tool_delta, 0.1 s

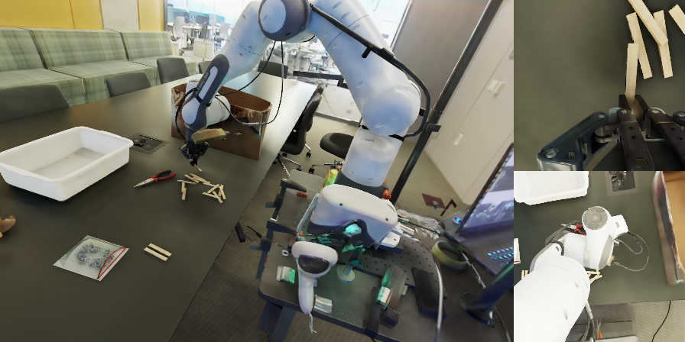R -182 556 938, -2 100 1, -74 -1 -67, 9. Camera 599, 8 51 86, 99 -16 0

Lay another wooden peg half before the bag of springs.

R514496487501503500491
